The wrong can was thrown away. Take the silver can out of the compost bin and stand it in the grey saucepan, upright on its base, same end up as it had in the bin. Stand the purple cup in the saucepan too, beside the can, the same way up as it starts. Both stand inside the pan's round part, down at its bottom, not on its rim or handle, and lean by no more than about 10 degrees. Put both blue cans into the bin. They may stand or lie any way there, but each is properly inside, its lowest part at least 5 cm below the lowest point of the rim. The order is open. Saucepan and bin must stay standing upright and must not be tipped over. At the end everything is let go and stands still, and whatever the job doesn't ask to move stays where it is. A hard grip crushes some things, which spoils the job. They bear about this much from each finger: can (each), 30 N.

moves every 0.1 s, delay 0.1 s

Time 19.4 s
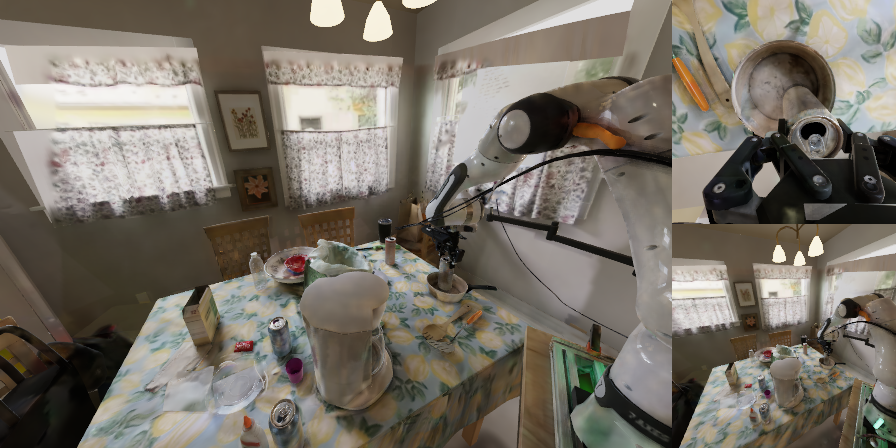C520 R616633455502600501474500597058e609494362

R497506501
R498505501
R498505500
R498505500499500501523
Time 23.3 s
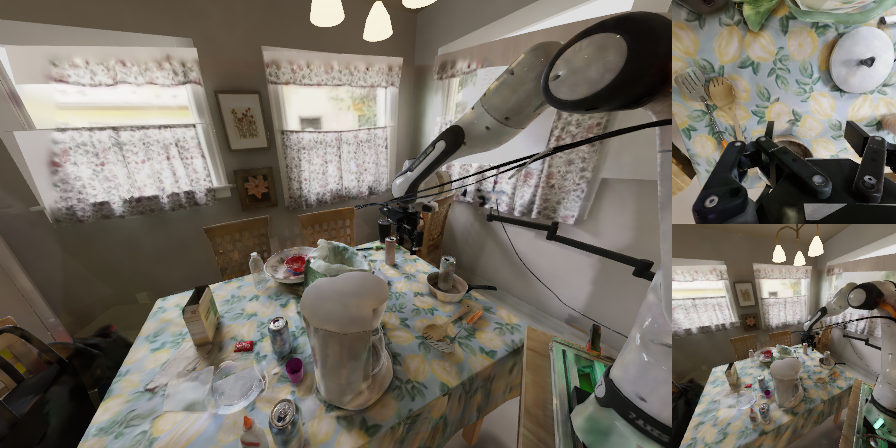C520 R564604438497600500473499596081e603480341

R471487485500502496500
R471487486500502496500
R466486486500502496500
R474488489501502496500
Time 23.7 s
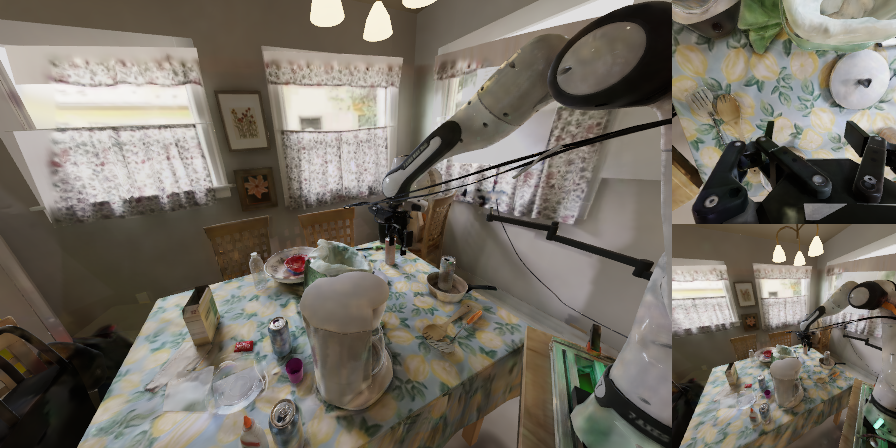C520 R553601434497600499473500596081e602479339

R472488488501503496500
R470489488501503495500
R465488486500503495500
R472490490501502496500
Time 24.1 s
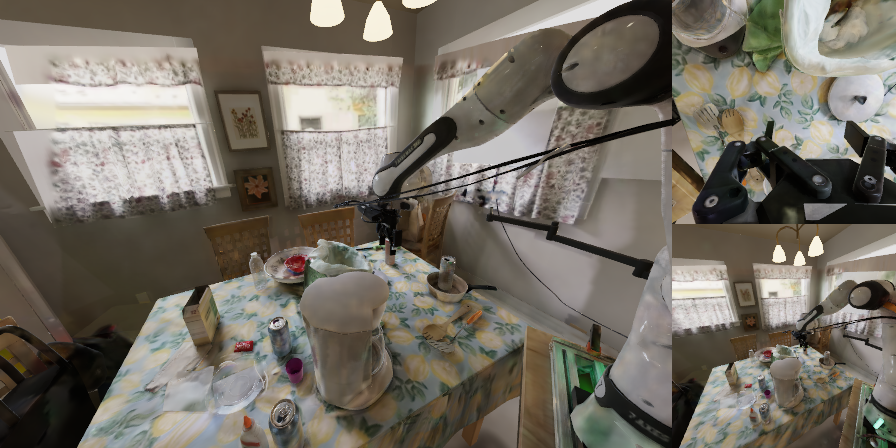C520 R543598430497600499474500596081e600479338

R470491491501502496500
R469493491501502495500
R464493490501503495500
R471496493501503495500
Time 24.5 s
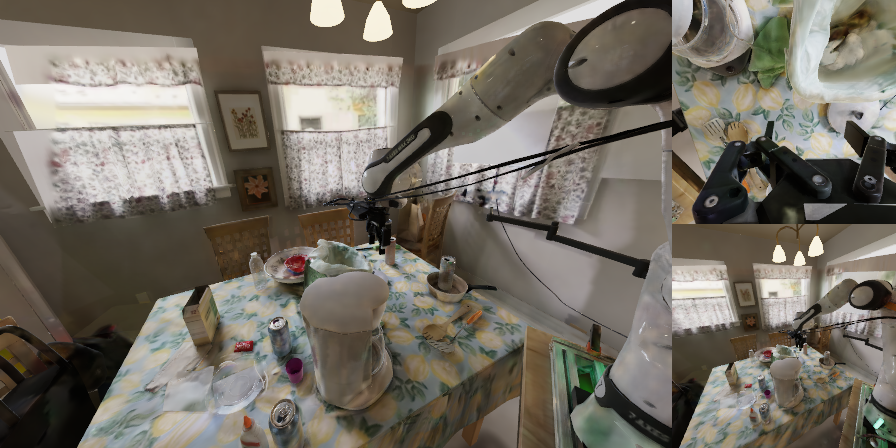C520 R532594425496600499473500596081e598480336

R468498494501503495500
R467499494501502495500
R462498493501502495500
R469500495502502495500
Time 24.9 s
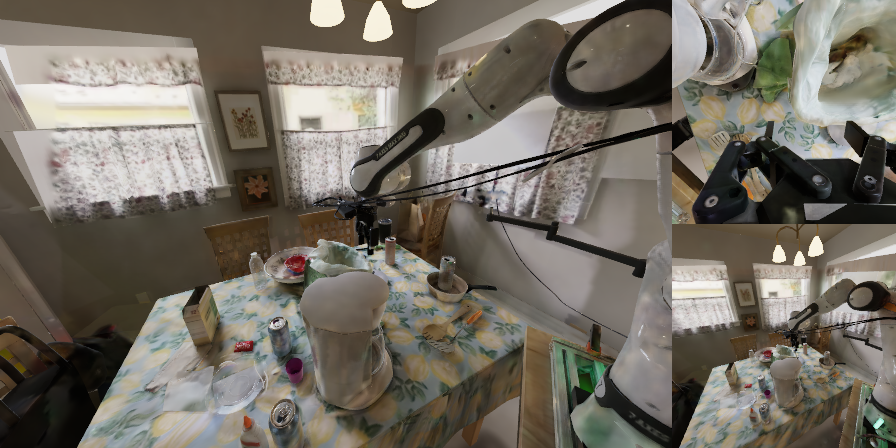C520 R521592421496600499473500596081e594481336

R467501494502503495500
R465502493502503495500
R460501491502503495500
R468502494502503495500
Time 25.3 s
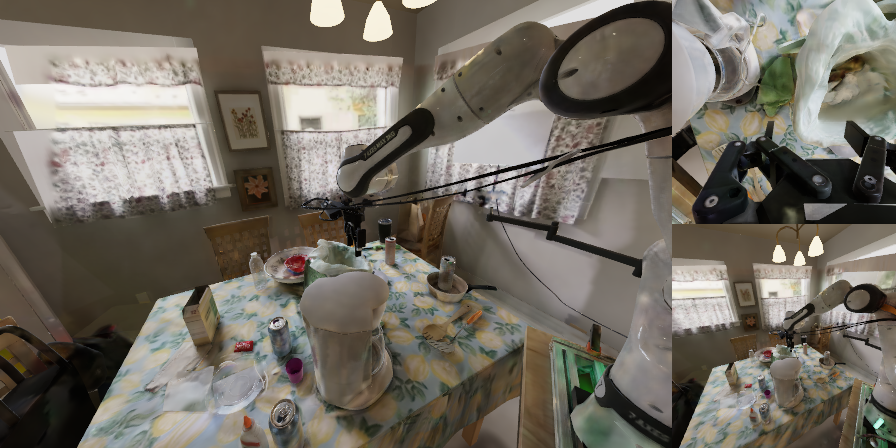C520 R511591417496600498474501596081e590483336

R466504494502503495500
R465506493502503495500
R460507491502503495500
R468507494502502495500
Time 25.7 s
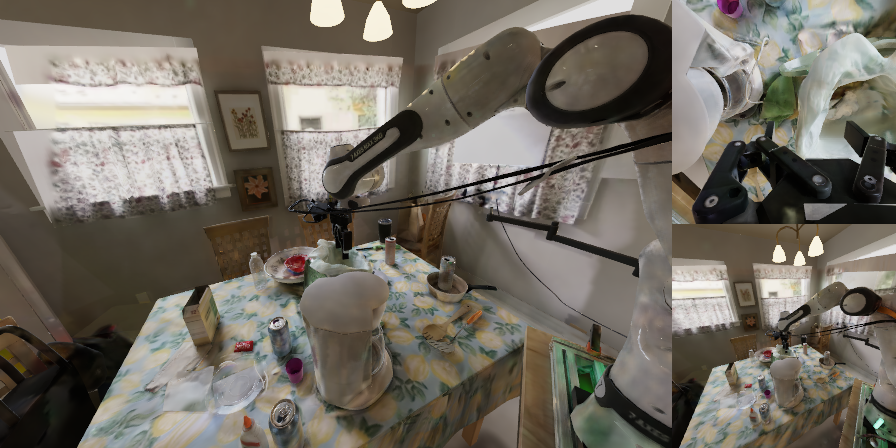C520 R500590412497600498474501596081e586485336

R466509493502502495500
R465511492503503495500
R460512490503503496500
R468511493503503496500
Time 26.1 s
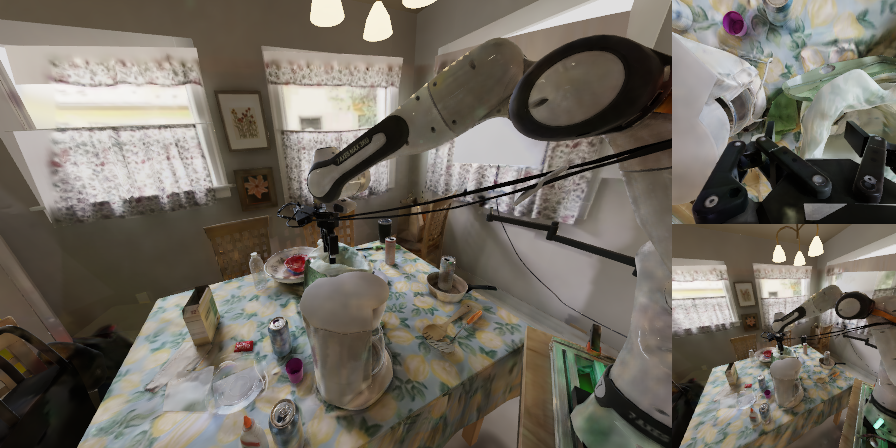C520 R489592408497600498474502596081e580489337

R467515491503503495500
R466517490503503495500
R462520488503503496500
R469517492503502496500
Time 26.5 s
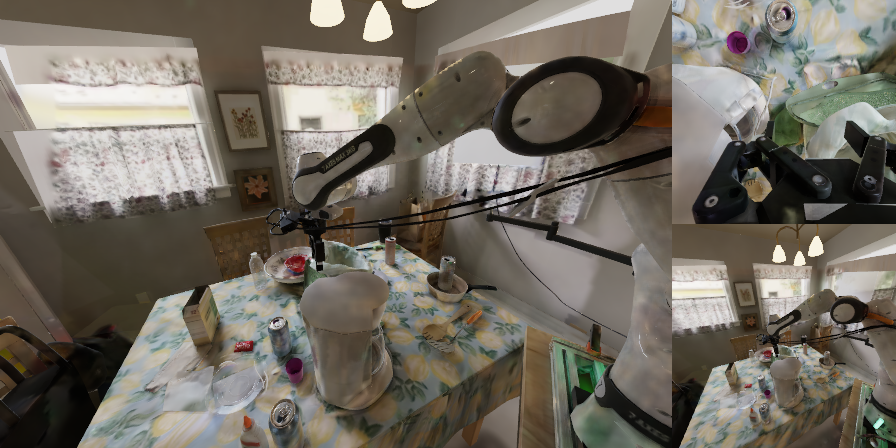C520 R479594403497600497474502597081e575493337

R469521491503502496500
R469523490503503496500
R465526487503503496500
R471523490503503496500
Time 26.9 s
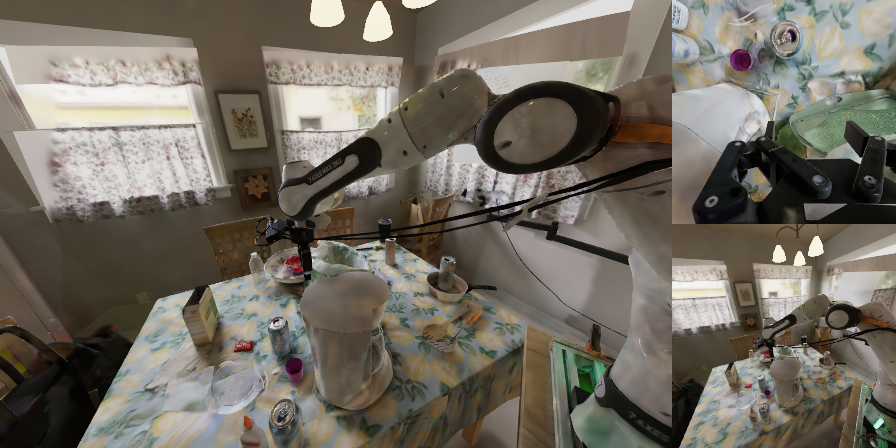C520 R470599398497600497474502596081e569499337

R470525488504503496500
R469526488504503496500
R466528486504503496500
R472524490504502496500
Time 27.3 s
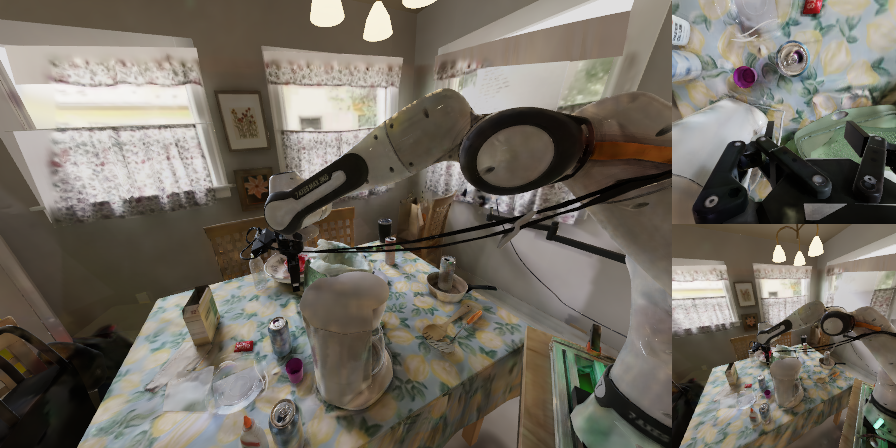C520 R462605392498600497474502597081e564505337

R471527490504502496500
R471529490504502497500
R471530490504503497500
R474529491504503497500
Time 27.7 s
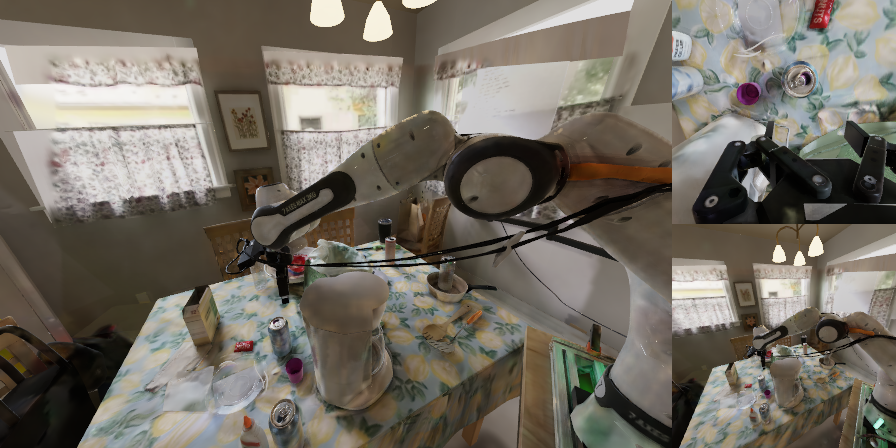C520 R454612387498600497474503596081e558513336

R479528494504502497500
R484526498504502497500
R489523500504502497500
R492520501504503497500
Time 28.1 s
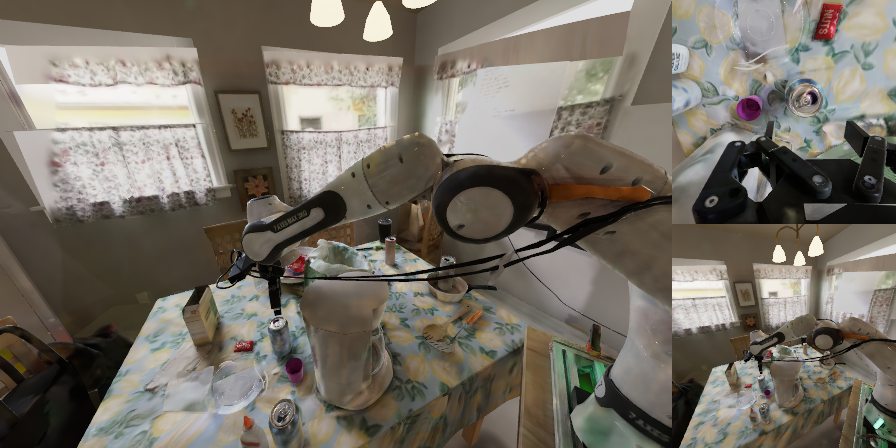C520 R449619384498600497474503596081e555521336

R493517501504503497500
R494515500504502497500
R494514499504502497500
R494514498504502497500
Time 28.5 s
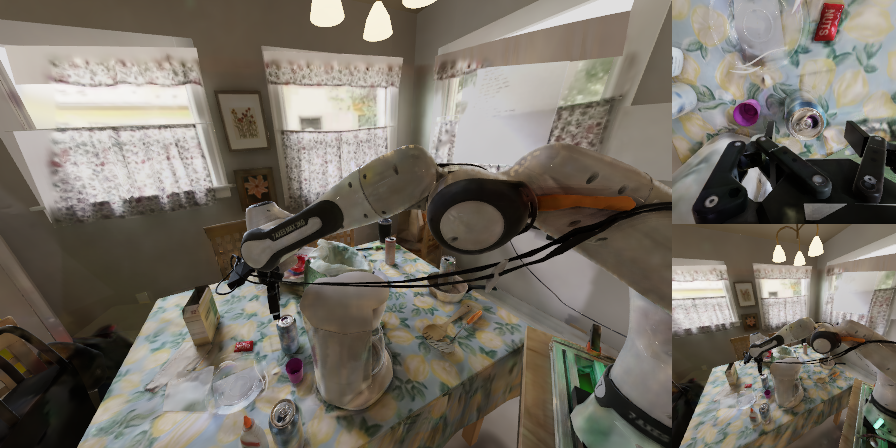C520 R448623385499600497474503597081e553525337

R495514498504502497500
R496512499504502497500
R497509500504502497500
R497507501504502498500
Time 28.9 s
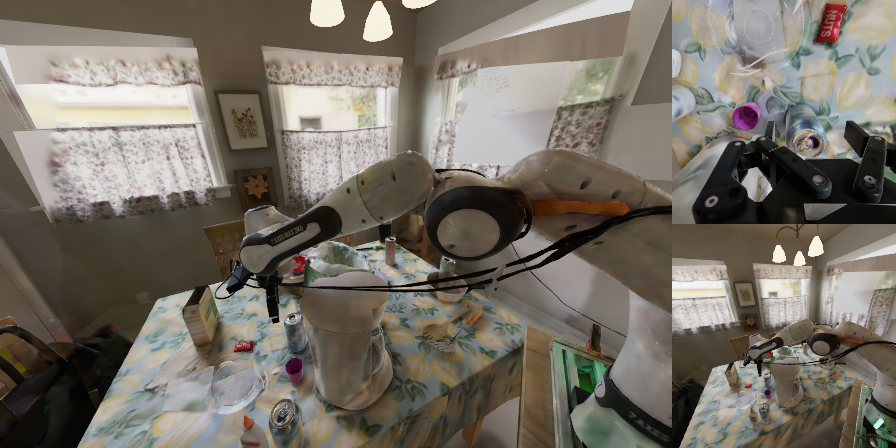C520 R447625384499600497474503597081e552527337

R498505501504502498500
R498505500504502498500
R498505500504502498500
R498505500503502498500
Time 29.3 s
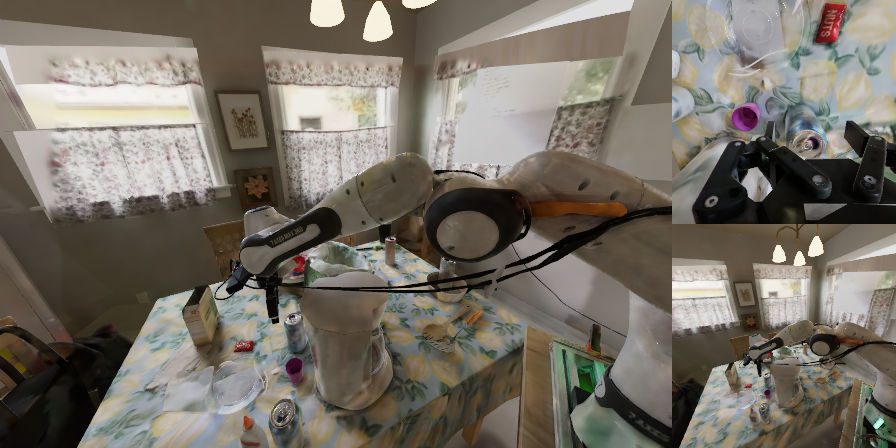C520 R446625384499600497475502597081e552527336

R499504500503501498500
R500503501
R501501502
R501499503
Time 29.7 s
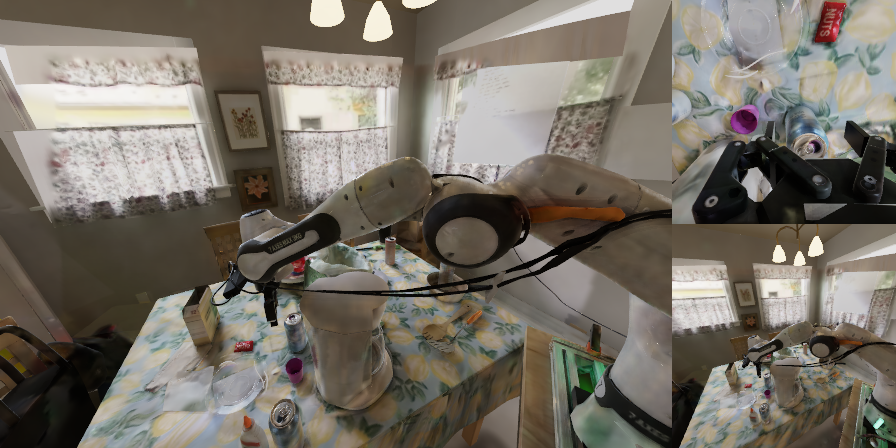C520 R446627383500600500476500597081e551529336

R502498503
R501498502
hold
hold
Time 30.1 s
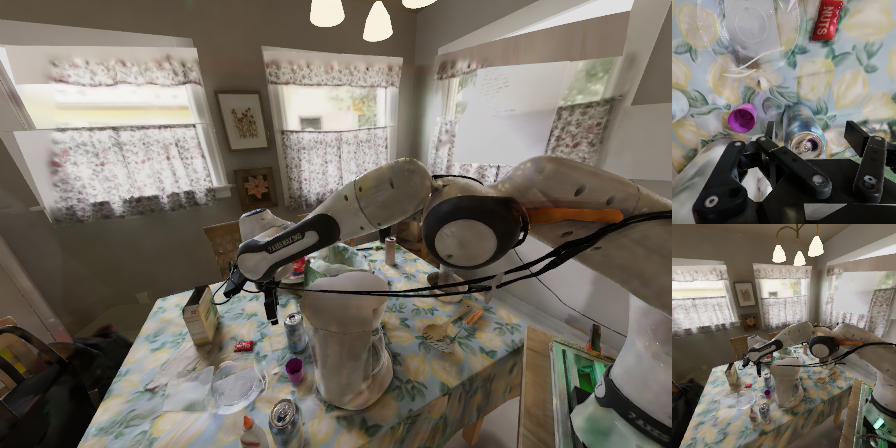C520 R446627384501600501476500597081e551529336

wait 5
R510503503500500497500
R520506506501500493500
R532509510502500488500
R540512511503500485500
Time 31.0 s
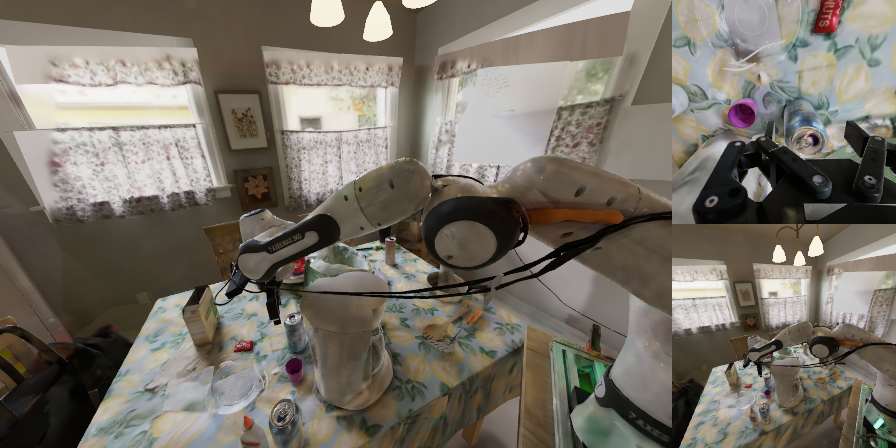C520 R449627385505600501476500597081e551530336

R530518512503500489500
R517523511504500494500
R506528508503500497500
R501531505
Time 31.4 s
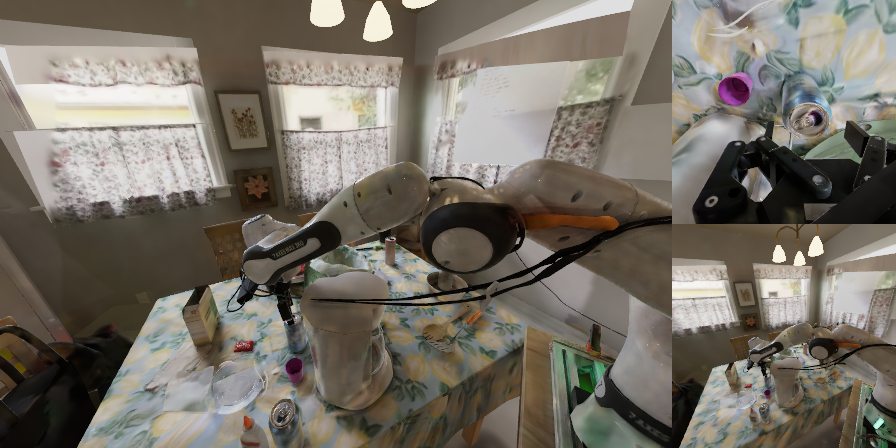C520 R458632388516599503476501597081e551531336

R498529504
R496526503
R496517503
R497510503502500501500
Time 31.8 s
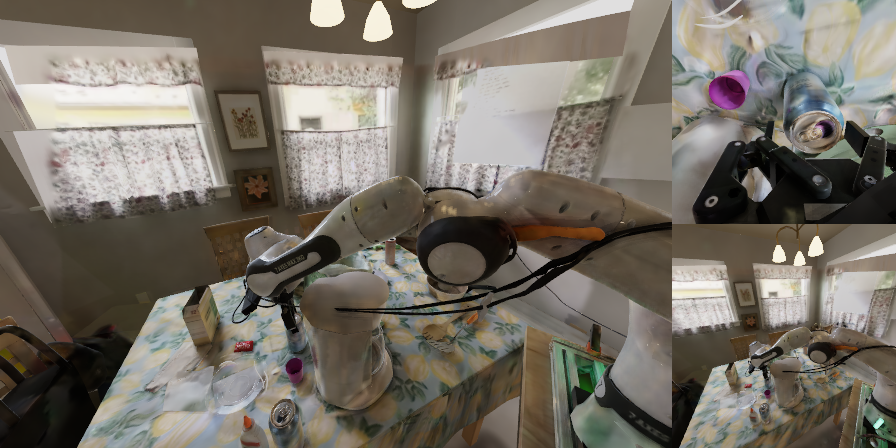C520 R460640388518598503476502597081e550536336

R496503503
R496500504
R496500504
R496501504
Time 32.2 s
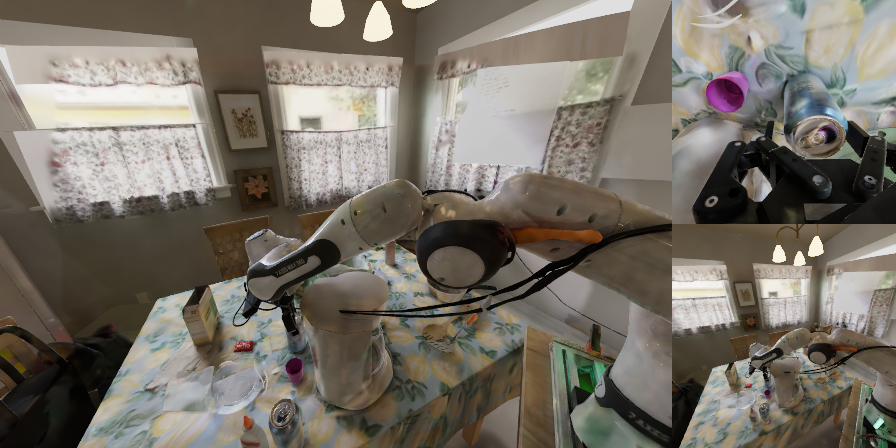C520 R460642388518598503476502597081e550537336

R497501503502500501485
R497501503502500501485
R497502503501500501488
R497502502
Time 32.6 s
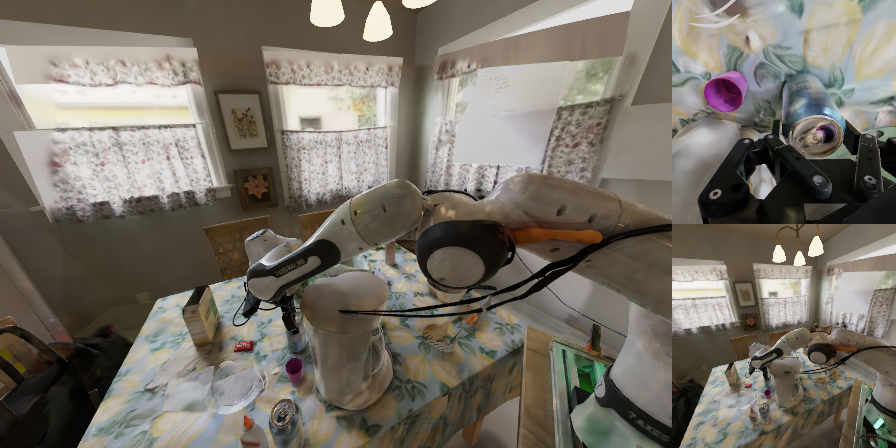C520 R460641388518598504476501597067e550537336

R498502501
R498502501
hold
hold
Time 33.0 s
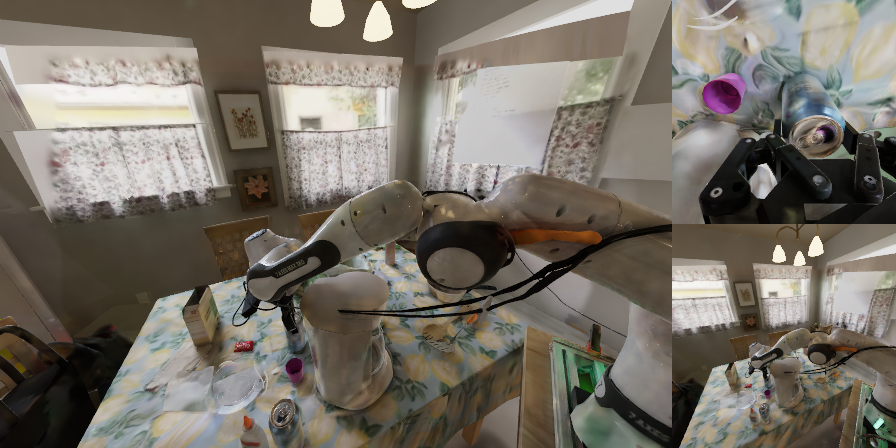C520 R459642389518598504476500597066e550537336

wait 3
R503492499
R505482498499500498500
R506465499
R506449499
R507434500498499499500
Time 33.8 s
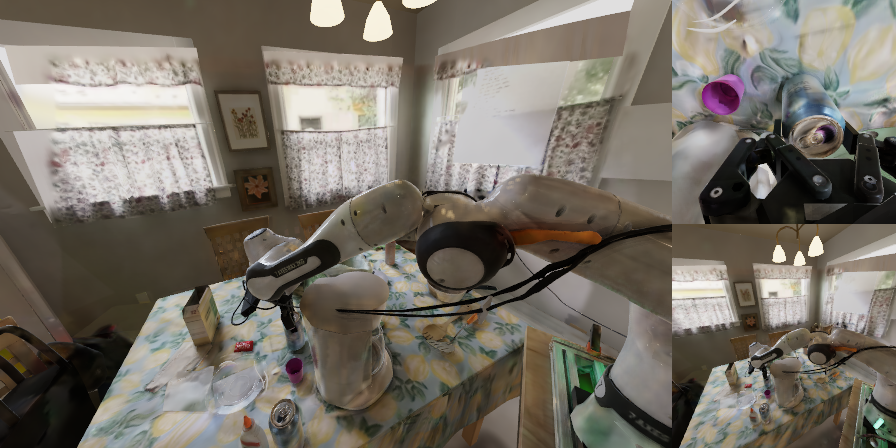C520 R458640389517598505476499597066e550536336

R508425501498498499500
R510422502498496500500
R512424502498495499500
R514432502497494499500
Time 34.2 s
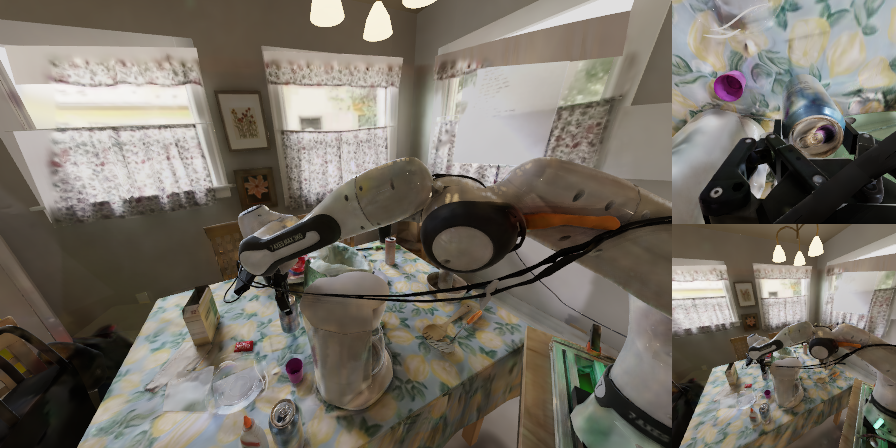C520 R456622391514599506476497597066e551529336

R515439501497494499500
R515458499497495498500
R515474496497496497500
R515486494497496497500
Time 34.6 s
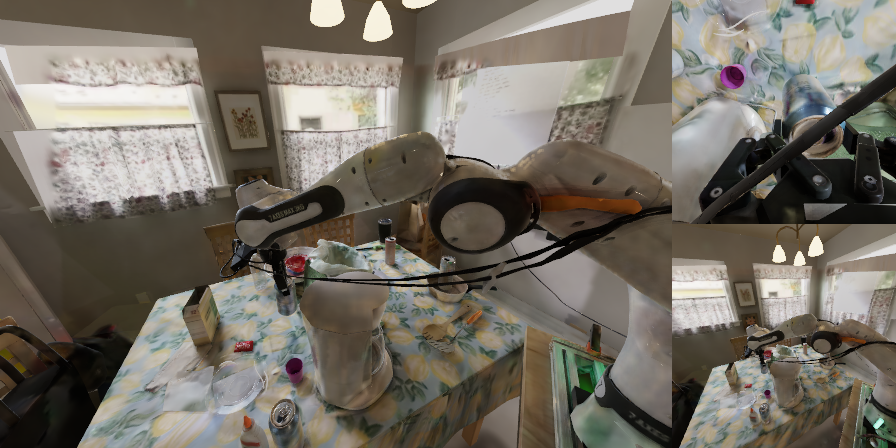C520 R456607394512599507473497596066e553523336

R514492494497497497500
R513492494497497497500
R513491494497497497500
R511491495498497498500
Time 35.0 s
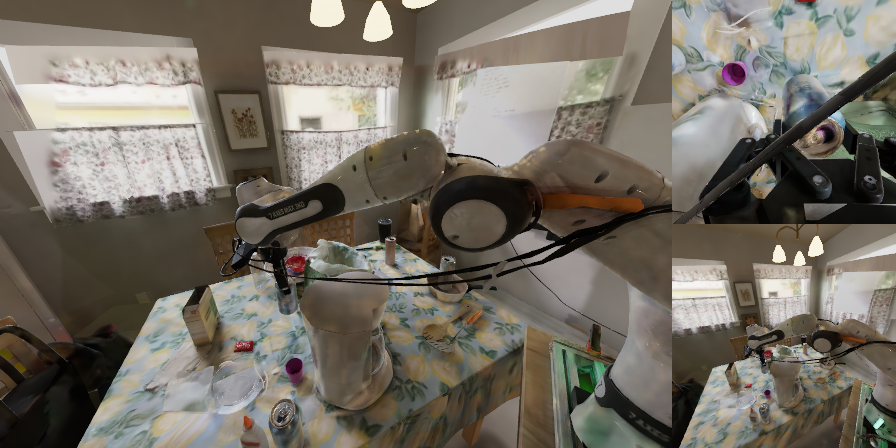C520 R457606393513599506472498596066e554522336

R509491496
R506494496
R504497497
R501501498
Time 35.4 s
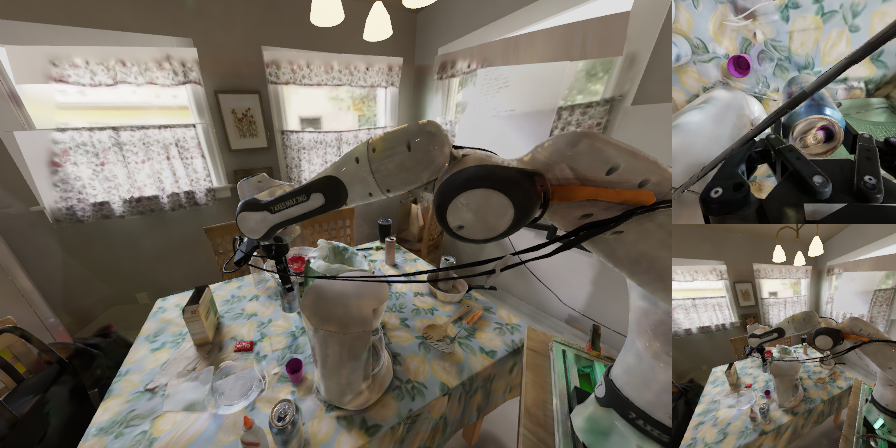C520 R459603393515599505470499595066e555519335

R499503498
R497503499
R496502499
R495501500
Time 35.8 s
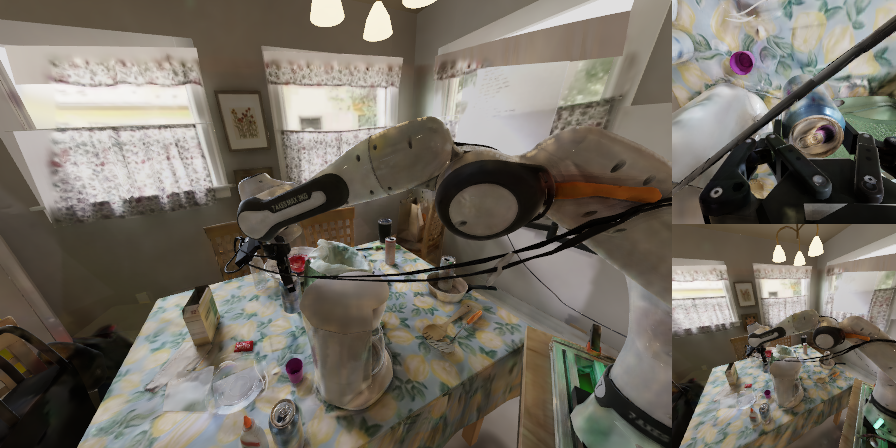C520 R460604392515599505470500595066e555517335

R495501501
R496501502
R496501502
R496501502
R497501502
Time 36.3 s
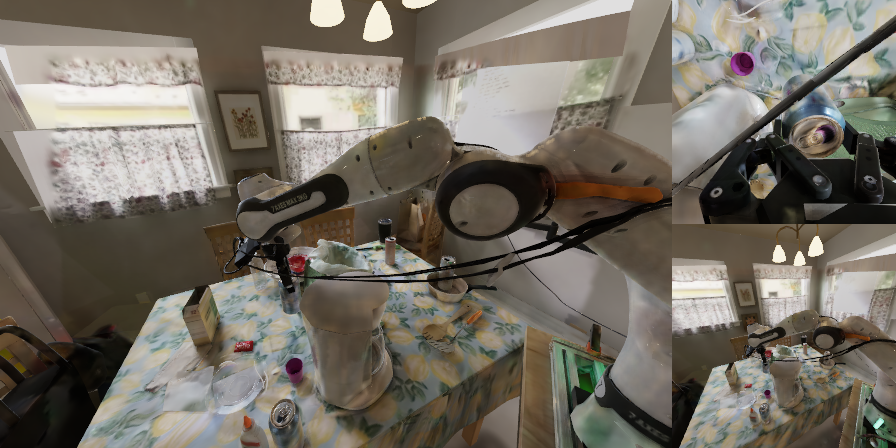C520 R460604392515599505469500595066e555517335

R497501502
R498501502
R498501501
R498501501
R498501501
R500482505
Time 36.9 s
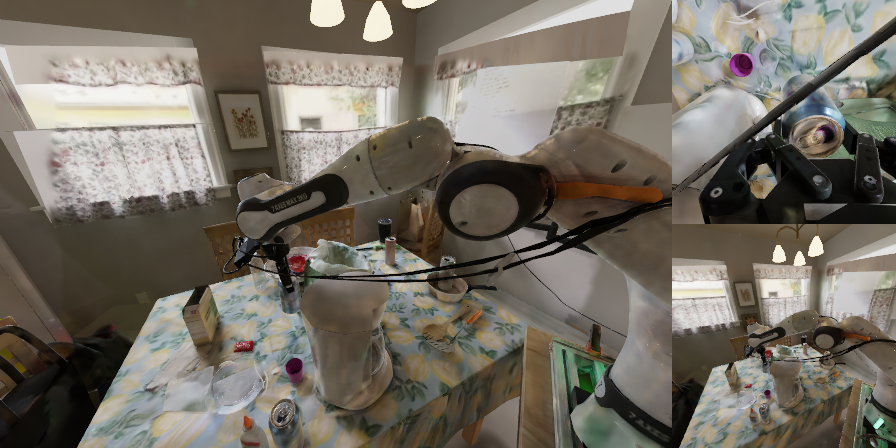C520 R459604392515599505469500595066e555517335

R502464509499499500500
R508444515499498501500
R514430519498496501500
R524427526497494501500
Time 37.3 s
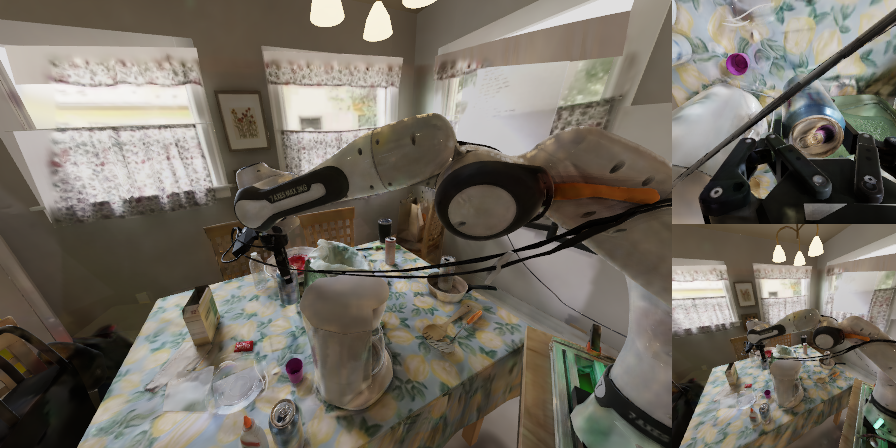C520 R459595395513599507469497595066e556517336

R532428530496494500500
R537443531496494500500
R538458530496494500500
R538470527496495500500
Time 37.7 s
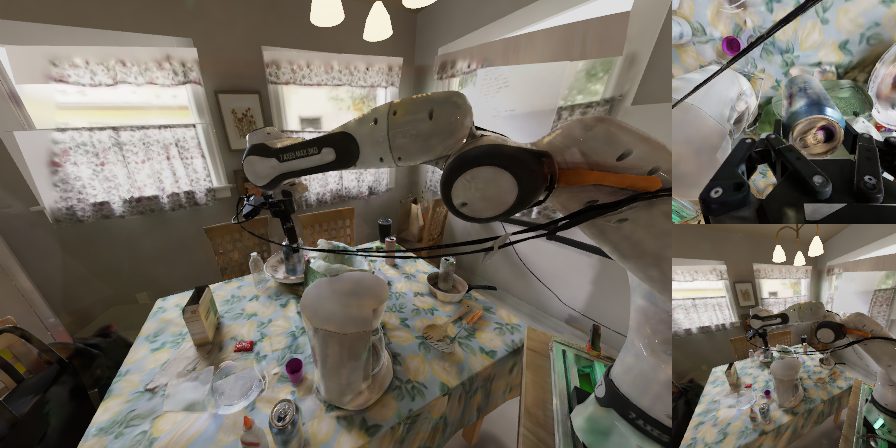C520 R465575406511599508465497594066e560513339

R530482516496496499500
R532487515496496499500
R535489516495496499500
R539488521495495499500
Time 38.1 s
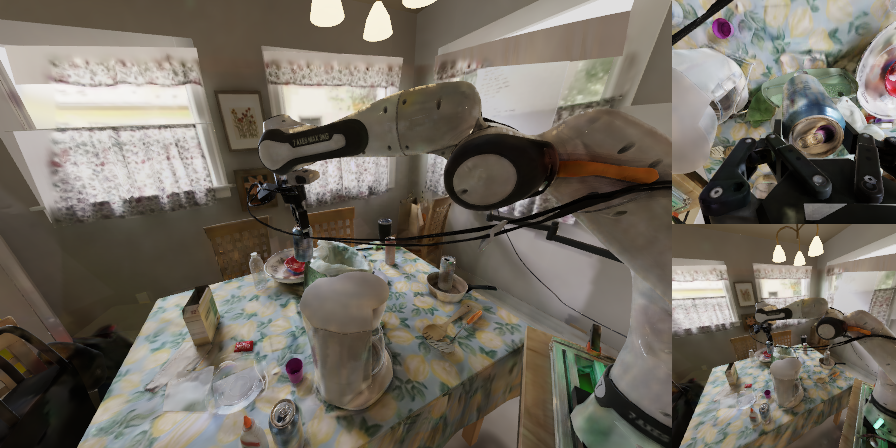C520 R472569415510599508463496593066e564510342

R534489516495496500500
R535491518495496500500
R535493519496496500500
R537494523496496500500
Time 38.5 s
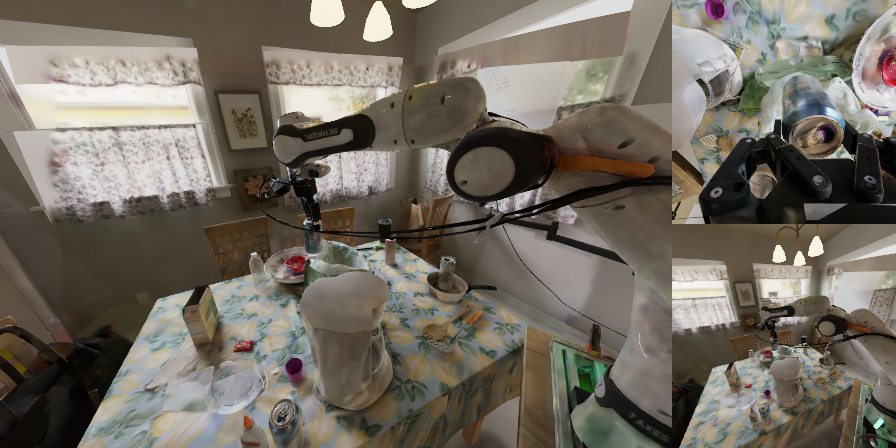C520 R480567424510599507460497592066e567508345

R530495517496497500500
R529498520496497501500
R529500523496497501500
R530502528497497501500
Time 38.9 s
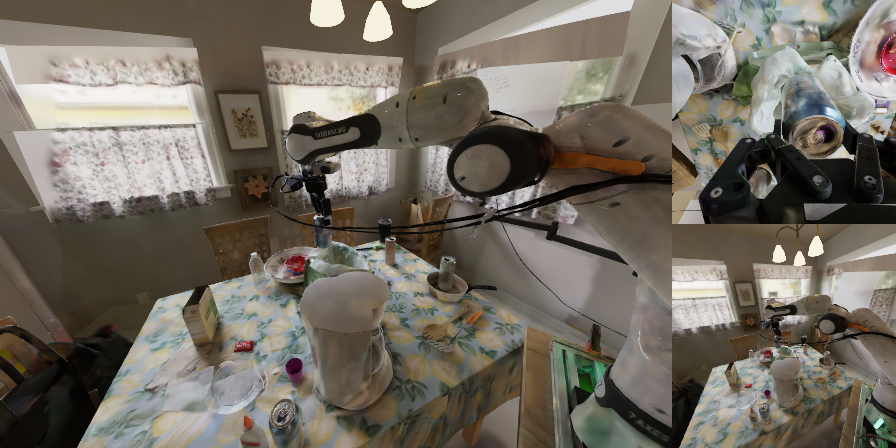C520 R488566433510599507459498591066e570507348

R524502523497497501500
R521509525497497501500
R519516527498497502500
R518522532498497502500
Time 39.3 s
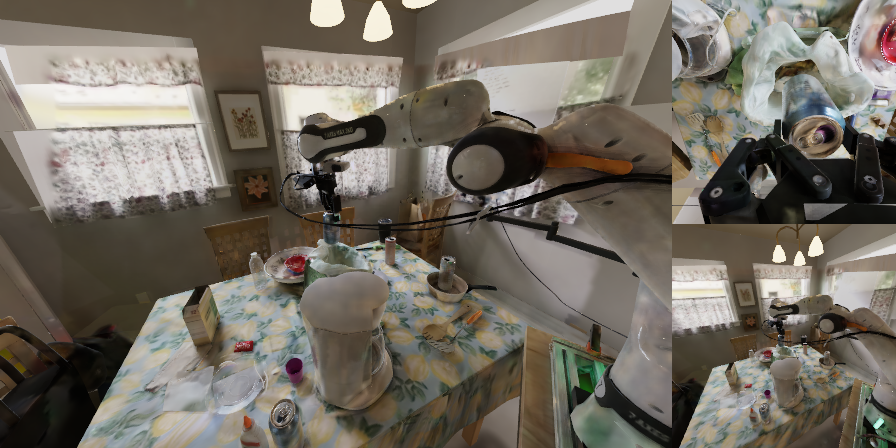C520 R496567441510599505458499591066e572508352

R513519524498498501500
R511525521498498501500
R507531518499498501500
R506536516499497502500
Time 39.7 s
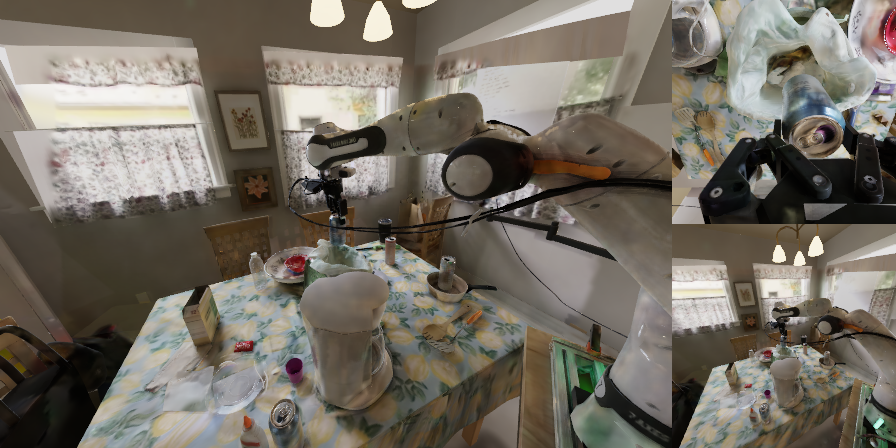C520 R501574449510599505458500591066e573511356

R506543512499498502500
R506547508498498501500
R506545503
R505545500
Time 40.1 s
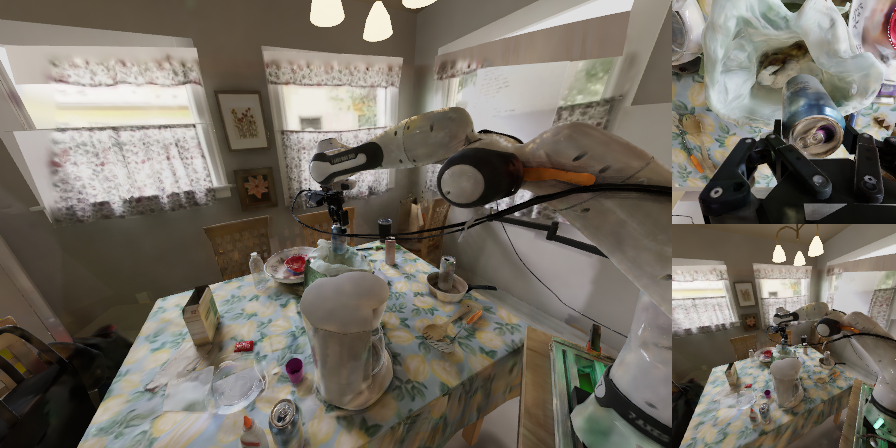C520 R501587453509599506457499590066e572515358

R503546499499498502500
R503543498
R503544496
R503545495
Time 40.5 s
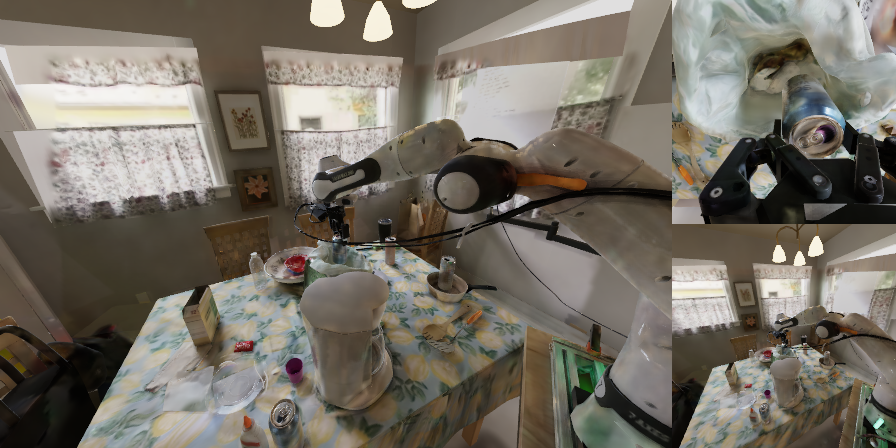C520 R501600455509599506457498590066e571518359

R502540495
R501541494
R501541494
R501535494
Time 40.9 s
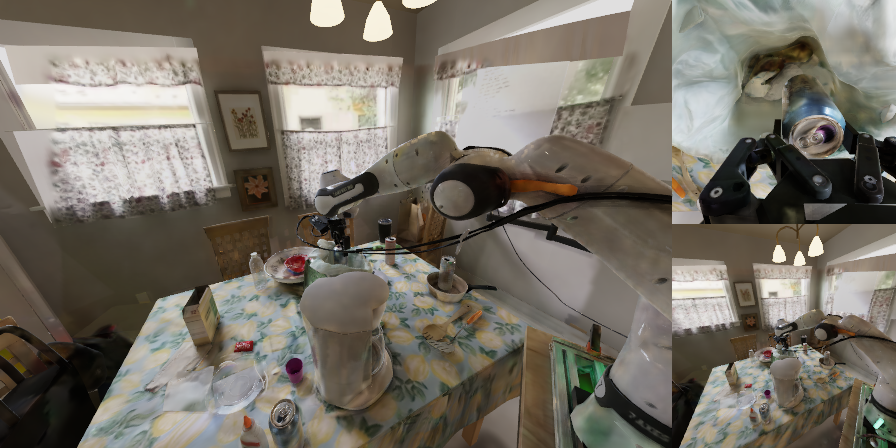C520 R502613455509599506457498590066e570521360

R501530493
R502518492
R502509491497499501500
R502502491497499501509
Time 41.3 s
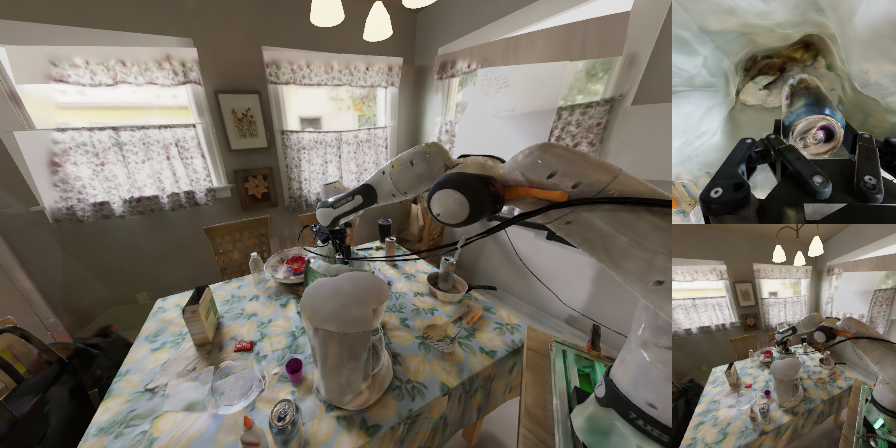C520 R502622455509599506457498590066e569524360

R501500492497499501509
R502500492497498500507
R502500492497498500500
R502500492497498500500
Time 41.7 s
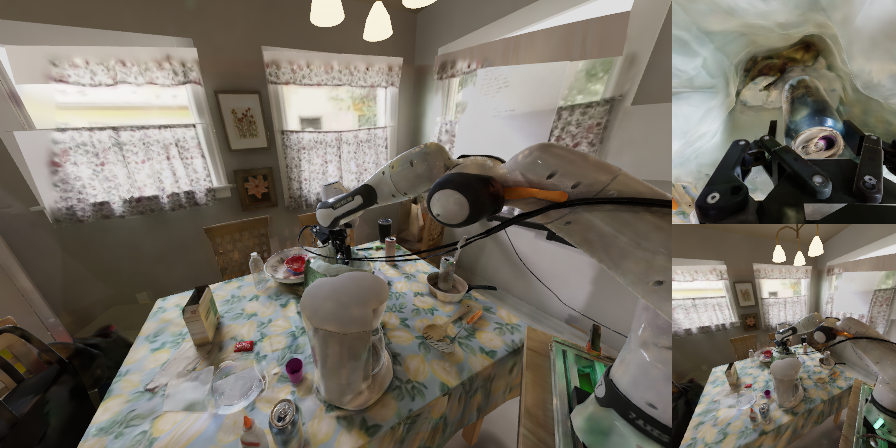C520 R502622455509599506457498590075e569525360

R502500492
R502500493
R502499494
R502498495
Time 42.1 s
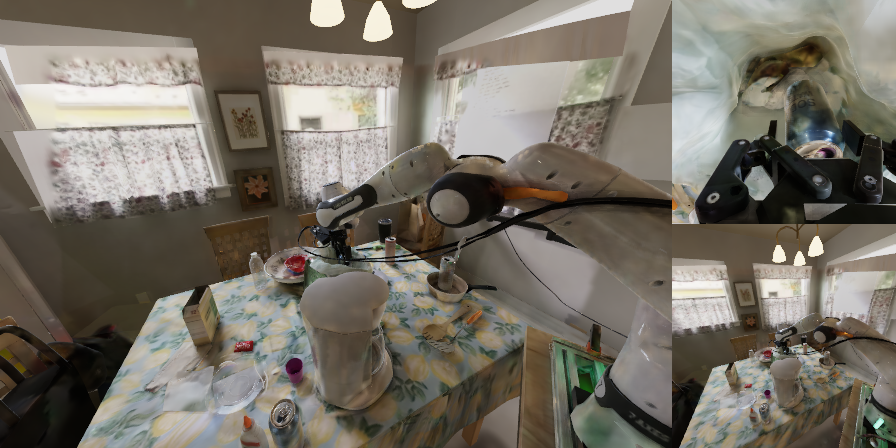C520 R502623454509600505456500590075e569524360

R502497497
R503484496
R505471495498501499500
R503454495
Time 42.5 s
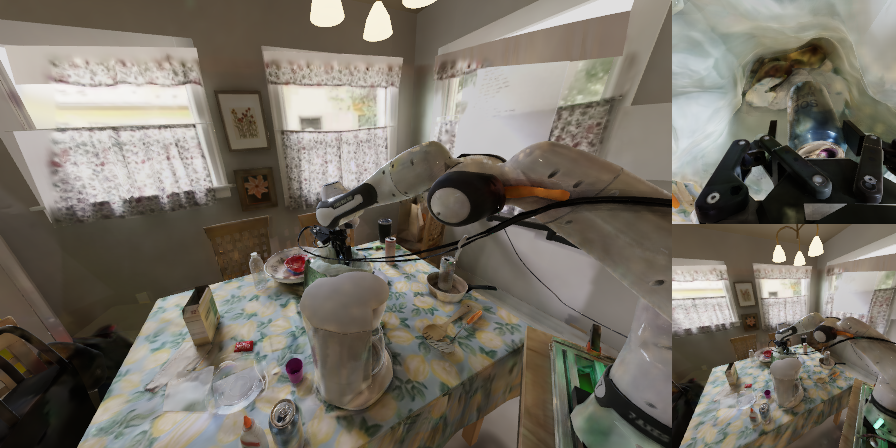C520 R502621453509600504455501590075e570523360

R499441496
R492437497501500501500
R485437498
R486458499
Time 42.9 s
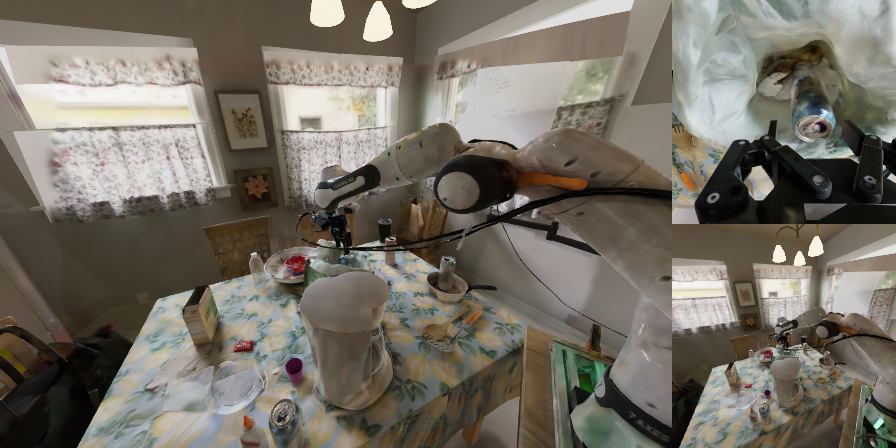C520 R502605451509600502456502590075e572517358

R489479501
R493496504
R496505506
R497506507
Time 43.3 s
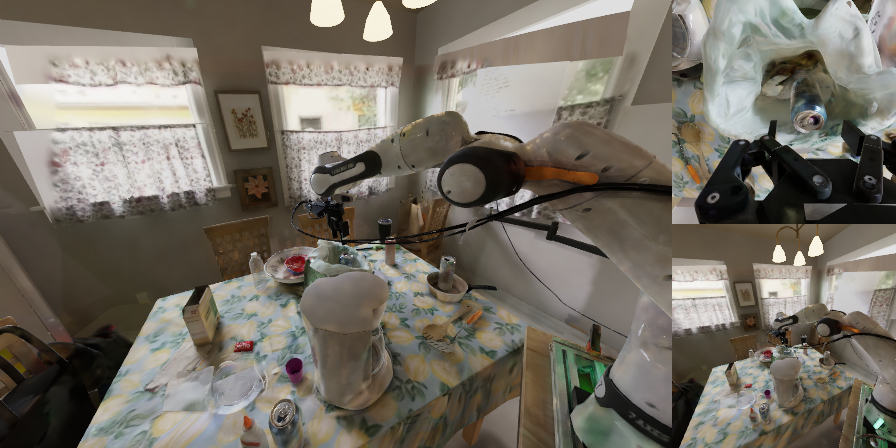C520 R500596449508600502455502589075e572514357

R497505507503501499500
R496505507503501500500
R497503507503501500500
R497501507503501500500
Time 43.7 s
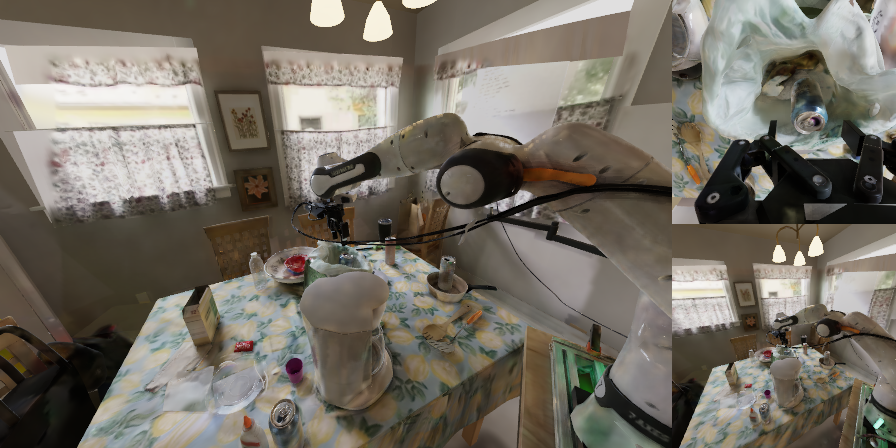C520 R500597449508600502455502589075e572515357

R498500506503501500500
R499499505
R500499503
hold
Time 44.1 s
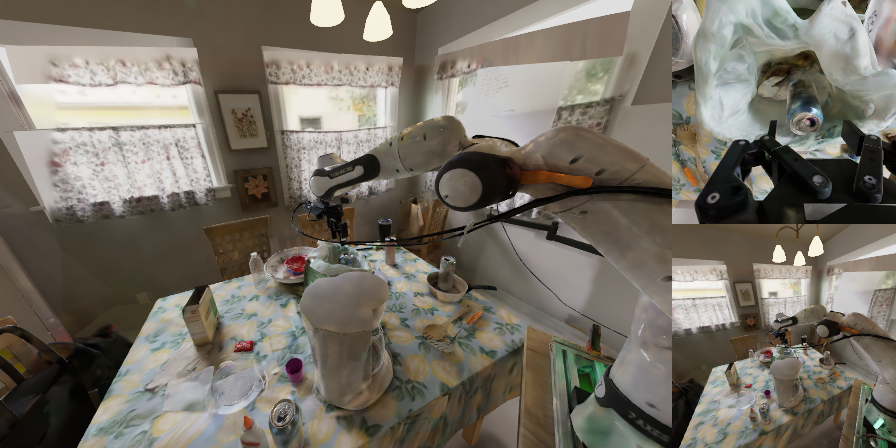C520 R499597451508600503455500590075e571516357

hold
hold
hold
hold
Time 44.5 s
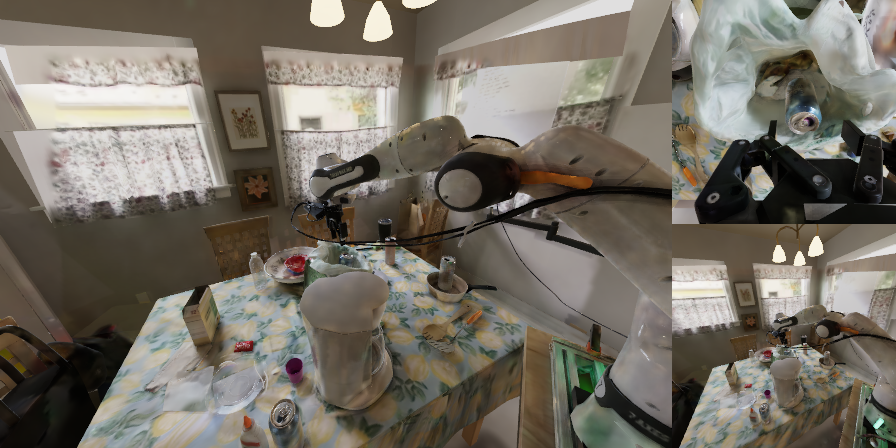C520 R499597451508600504456500590075e571516357

hold
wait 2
R492499487499500500505
R484497475499500500505
R483496473499500500505
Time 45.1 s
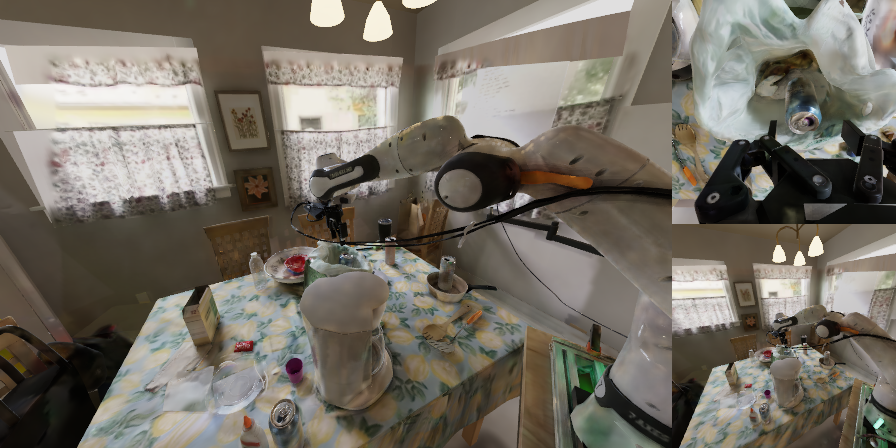C520 R498597450508600504456500590077e571516357

R479494465
R480492461
R480490458499499500500
R480489455
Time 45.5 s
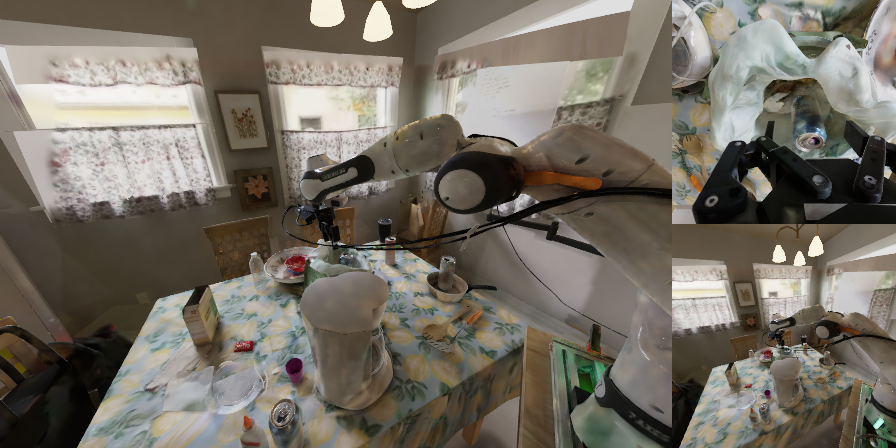C520 R490597442508600505455500589080e568515353

R480489453
R481490452498499501500
R489492463
R489492463
